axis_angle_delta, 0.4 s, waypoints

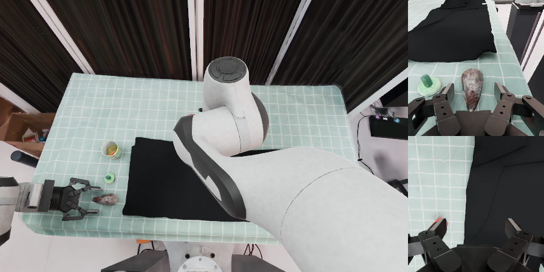R 478 -27 182, 0 0 -100, -100 -6 0, 85. L 279 370 25, 5 -86 -50, -100 -5 -1, 60. Camera 210 3 864, 36 1 -93, 5 -100 1

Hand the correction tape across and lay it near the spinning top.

right position: 0.0 0.0 0.0; rotation: -0.86 -0.28 0.43 0.6
left position: -0.1 3.6 7.3; rotation: -0.29 0.50 0.82 0.6; gripper: 8.5
